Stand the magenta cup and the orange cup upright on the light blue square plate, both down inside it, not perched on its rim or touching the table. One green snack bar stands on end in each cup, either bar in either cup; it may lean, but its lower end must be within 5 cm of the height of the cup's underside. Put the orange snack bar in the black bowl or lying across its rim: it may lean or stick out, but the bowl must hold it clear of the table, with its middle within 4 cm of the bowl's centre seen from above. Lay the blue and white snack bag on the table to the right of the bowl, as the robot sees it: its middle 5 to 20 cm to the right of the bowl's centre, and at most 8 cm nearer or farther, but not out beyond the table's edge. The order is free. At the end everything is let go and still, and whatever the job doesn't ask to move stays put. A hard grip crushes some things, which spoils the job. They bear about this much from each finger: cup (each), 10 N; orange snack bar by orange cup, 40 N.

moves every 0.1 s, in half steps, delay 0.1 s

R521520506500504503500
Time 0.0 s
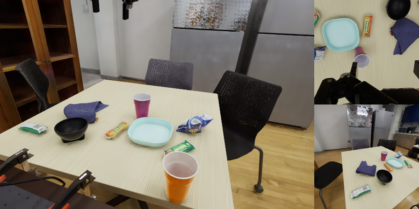C525 R471496380491597524406484530087e423407260

R540542510498506504500
R561560516498508507500
R557554520500506506500
R561556525500508506500
R566556528501508504500
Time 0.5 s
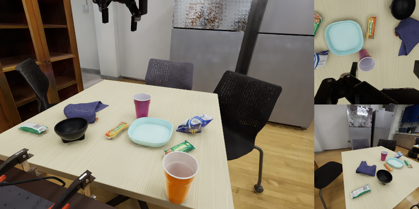C525 R477504380489597522408481534087e426406266

R572560528500508506500
R561548525501506504500
R565550526501506504500
R567554526501508504500
R574560528501508504500
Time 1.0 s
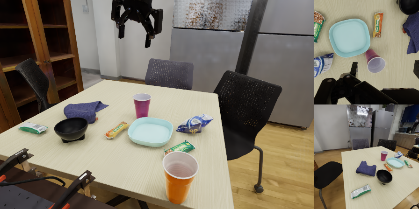C525 R487514382486597522411478540087e431406278

R563550525501506504500
R566554525501506504500
R569556528501508504500
R577562529501510504500
R565552523500506503500
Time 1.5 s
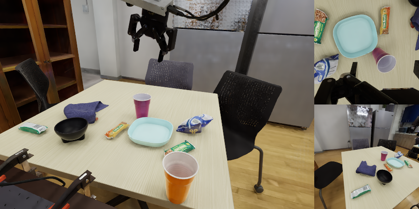C525 R497524385483596523414474545087e436409291

R568554524500506503500
R570556527501508504500
R576562527501508504500
R565552523501506504500
R565556523501506504500
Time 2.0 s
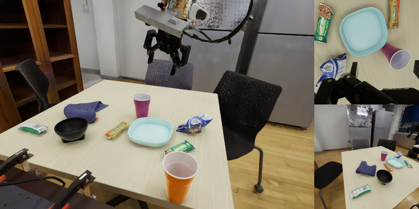C525 R508535388482596523418472550087e443414303

R566558525501508507500
R570562527501508507500
R556550523501506507500
R558554524501504507500
R559556529501506510500
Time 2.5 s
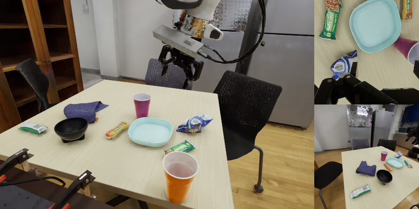C525 R519546390481595524422471555087e450422314

R564560529502508511500
R553550525502506509500
R556554526502504509500
R557556530503506510500
R564562532505508512500
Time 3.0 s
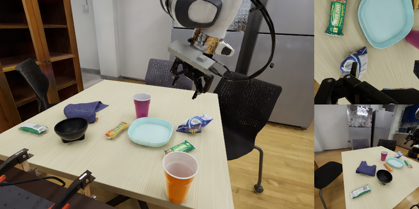C525 R529556393479595524426468559087e458431322

R555552527503506510500
R556556526503506510500
R559558529503506510500
R563560533503508510500
R554550530503508510500
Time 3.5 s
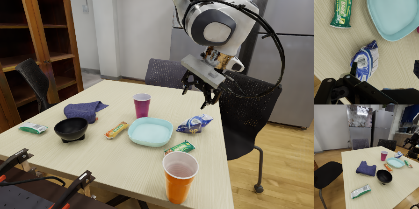C525 R540566395476594526430465562087e467443326

R549546526502508509500
R543540526502508509500
R538534526504508507500
R532528525504508507500
R527524522504506507500
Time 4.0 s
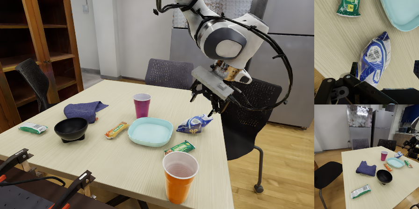C525 R548575398475593527433463565087e474455328

R521518519504506507500
R519514516504506507500
R516512515501506507500
R515512514501504507500
R515512514502504506500
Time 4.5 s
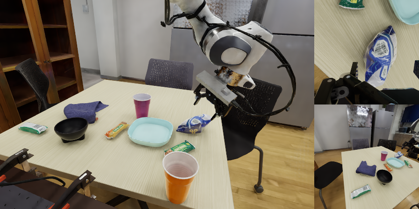C525 R552579399474592528435462566087e477461329

R510510512502504506500
R505506509502504506500
R502502509502504506500
R499498508502504506500
R498496507502502506500
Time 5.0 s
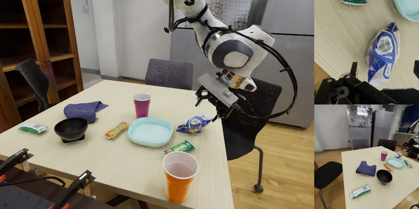C525 R554580400474592528436462566087e479465329

R498496507502502506500
R500498506
hold
hold
hold
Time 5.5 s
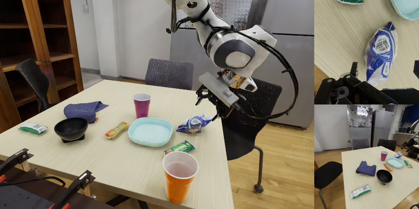C525 R554580401472591530437459567087e479465328

hold
hold
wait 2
R488524508
R480550517500502500500
R474572525
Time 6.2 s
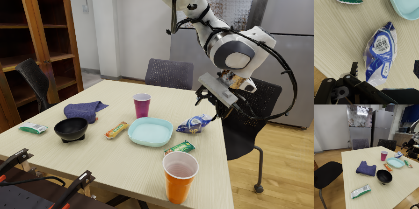C525 R553581401471591530438459566087e480467328

R477586528
R487582527498504494500
R494572526499504493500
R501552523499502493500
R506536519499502493500
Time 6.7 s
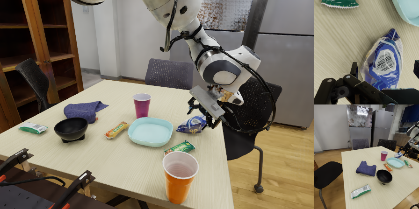C525 R547594405469590530439457567087e480474331

R510524515501502492500
R510520515501502492500
R509516511499502493460
R508512509499502493460
R509510508499502493460
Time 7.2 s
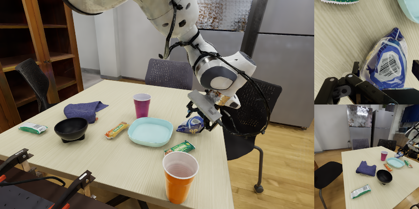C525 R546598407470590530439457567078e480478331

R510508505499502493460
R508508503499502493460
R507508502499500493460
R507508502499500493460
R506508500499500496460
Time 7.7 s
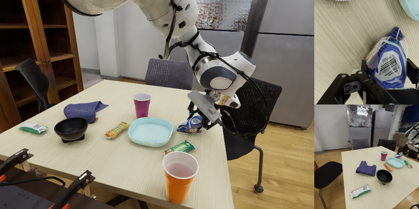C525 R547598408471591530439458567062e480478331

R503508497
R502508496
R500508494
R500508494
R500468494
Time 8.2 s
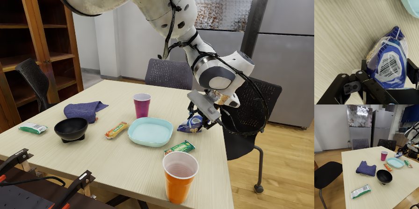C525 R548598408472591530439459567062e479478332

R500430494
R499392493
R493358492
R485376489
R476408484498498507490
R469444479497498508490
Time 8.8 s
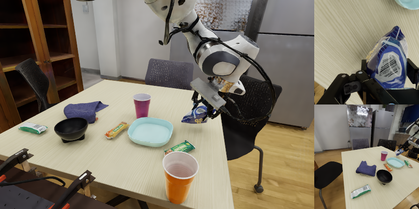C525 R552586410476592532438461568062e478471332

R468466478495496510490
R470472481497496508490
R476470484497496508490
R480468488498496507490
R486472493
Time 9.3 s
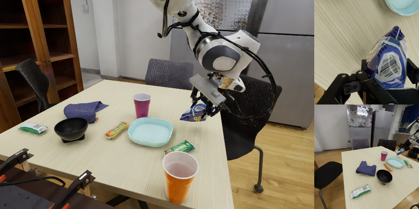C525 R549583408474592531438460568062e477467331

R493482495
R497494497
hold
R501508502
R503506503
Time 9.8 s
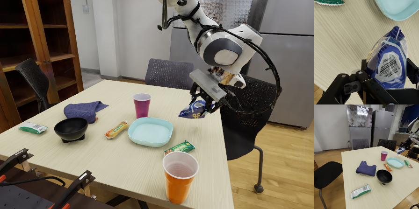C525 R547579407472591530439459567062e476463330

R504504505
R504504505
R504504505
R504504505
R504504505
R504504505
R480490496500496497490
R456474485500492497490
R432460476500490497490
R438458474500490497490
R429450463502490499490
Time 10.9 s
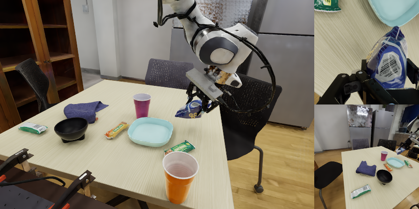C525 R542578407471591528437459566062e474460331

R423448456502488499490
R415448449502488496490
R430456458502490496490
R421460457502490496490
R416466454502488496490
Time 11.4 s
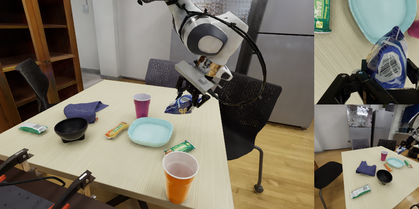C525 R530571403468591526433459562061e468447329

R407468450502486496490
R427472457502488496490
R424476457503488495490
R420480456505488496490
R409482452505488496490
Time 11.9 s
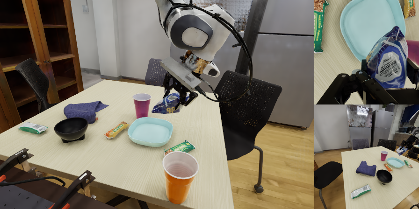C525 R517568397466591524429459558061e461437326

R425482462505490496490
R423482463505490496490
R418482462505490496490
R410484459506488495490
R426484466506490495490
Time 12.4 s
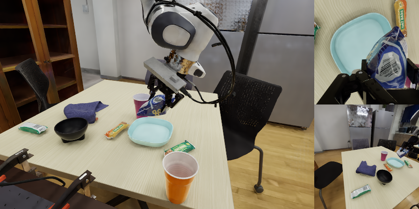C525 R502568391464591521426459553061e456430322

R425482464506490495490
R421482463506490495490
R412482459506490495490
R430482468506492495490
R427482467507492496490
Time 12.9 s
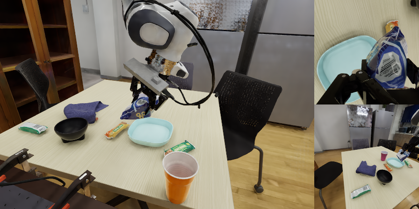C525 R488568385463591518422459548061e450424318

R425482467507492496490
R413482464507490496490
R430482470507492496490
R427482470507492496490
R426482469507492496490
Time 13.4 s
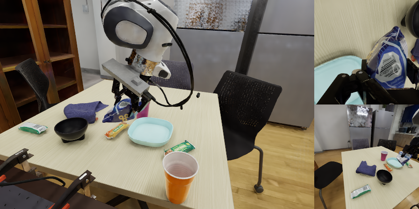C525 R474568380462591515419459542061e445420314

R418484465507490496490
R434484472507492496490
R440504473509490495490
R443522473509490495490
R455526478506490495490
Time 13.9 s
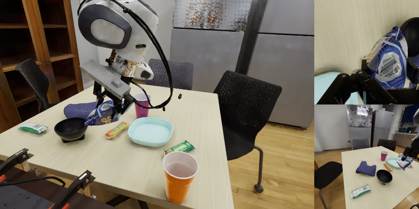C525 R460569375460591513417458536061e441417311

R473548484506490495490
R490568495506492495490
R502584499505492496490
R506592500503494497490
R511588507
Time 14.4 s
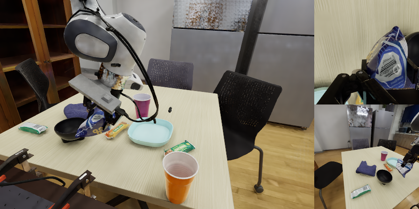C525 R454578370460591512414459530061e442420316

R513578512
R515556514505500496490
R516544515505500496490
R513536515506502498490
R513530515506502498490
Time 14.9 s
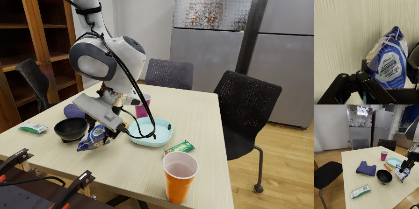C525 R453590370460591510414459529061e446427325

R513528512506502498490
R513526512506502498490
R512526511505502496490
R512526511505502496490
R512526511505502496490
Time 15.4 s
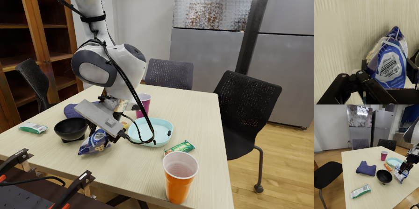C525 R454594370460591510414459529061e448431327

R510520512506502498490
R512512511506502498490
R512508511506502498490
R512504511505502496490
R512502511505502496490
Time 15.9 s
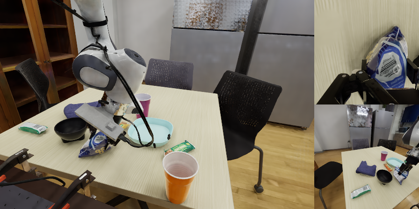C525 R454597370460591510414459529061e449433329

R510502512505502496490
R508502509
R507502505
R504502502
hold
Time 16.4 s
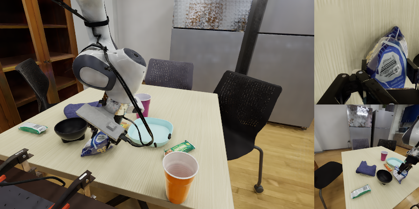C525 R455597371461591512413459529061e450433329

hold
hold
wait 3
R499500498500500500526
R499500498500500500526
R499500498500500500527
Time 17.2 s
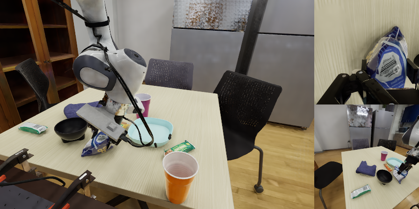C525 R455597371461591513413459529061e450433329

R499500498500500500525
R499500498500500500516
R499500498500500500506
hold
hold
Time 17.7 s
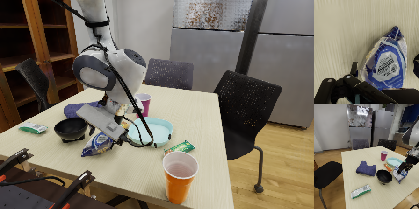C525 R455597371461591513413459529087e450433328

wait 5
R512474495
R522448492
R532422488
R535402483
R528398489496502501500
R519402494493504501500
R507428520483506496471
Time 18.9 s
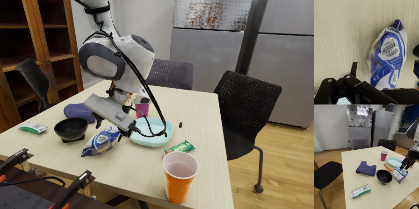C525 R463588372464592513412462529087e448427324

R498452541474508491471
R491478563467510486476
R491498582463510484486
R496510572467510486500
R506522574464510486500
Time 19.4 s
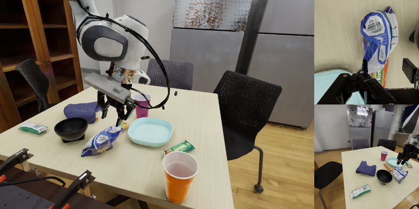C525 R463580382472596502411473537059e440425324

R513528568463508487500
R519528565464508486500
R521522546471506488500
R518518537474504488500
R519514528475504490500
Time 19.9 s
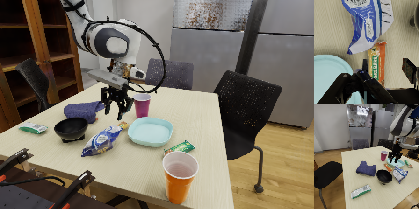C525 R462584395479597489411486543059e435433334

R518508527477504491500
R516506525478504493500
R516504518479504491500
R516504515479502491500
R515504511481502490500
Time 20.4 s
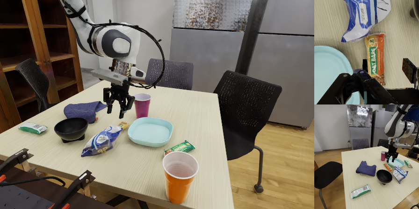C525 R462586401481596481411492545059e433439339

R515502511482502492500
R516502510482502492500
R517500504484502493500
R516498497485502492500
R515496493488502492500
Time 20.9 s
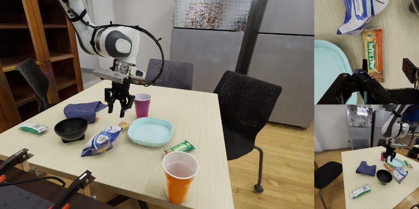C525 R462587404483596477411495546059e433443342

R515494490489502493500
R514492488489502493500
R514492488489502493500
R511492491490500495500
R505496496495500497500
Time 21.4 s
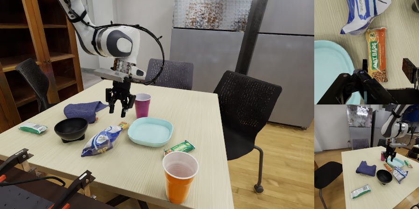C525 R464587404485595474412498547059e432443343

hold
hold
hold
hold
hold
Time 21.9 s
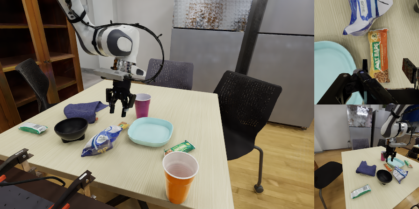C525 R464587403486595472412500547059e431445343

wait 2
R499528498
R499556496500496500500
R499580496
R497596500
R497592505504496502500
R496584511507498502500
R499562514508498503500
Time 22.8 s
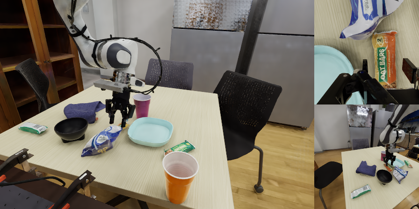C525 R464599400488594469411503545059e431451347

R499544517510500505500
R497532518510500505500
R496526517510500505500
R496520517510500505460
R495516515510500505460
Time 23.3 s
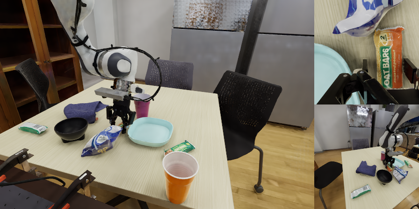C525 R464606400489594468410504544056e432457350

R495512515510500505460
R499514508507502505460
R501514504507502505461
R501514504507502505461
R501514504507502505461
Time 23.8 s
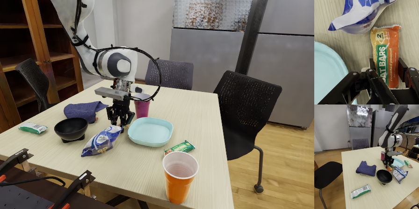C525 R463606401488594469410503544038e432457350

R500514506507500502490
R500514506507500502490
R498514504507500502490
R498514504507500502490
R500486506507500502490
